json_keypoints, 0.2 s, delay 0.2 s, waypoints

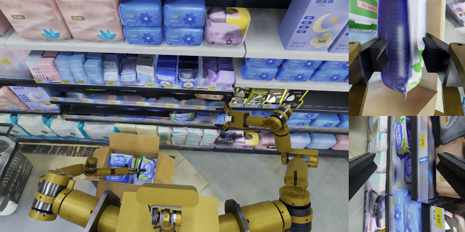R 545 -231 730, 52 49 -69, 80 -1 60, 78. L 355 238 264, 26 -78 -57, -3 -59 80, 35. Camera -130 -27 1728, 56 4 -83, 6 -100 0
{"right": {"points": [482.3, -290.5, 813.6, 505.7, -230.9, 700.8, 584.5, -231.4, 759.8]}, "left": {"points": [323.7, 331.6, 332.3, 353.9, 221.4, 286.5, 355.5, 254.2, 242.0]}}

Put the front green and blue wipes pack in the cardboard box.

{"right": {"points": [482.9, -289.3, 815.0, 504.9, -230.9, 700.9, 585.3, -230.9, 760.3]}, "left": {"points": [324.3, 331.2, 332.9, 355.0, 231.4, 272.8, 355.6, 243.3, 256.7]}}
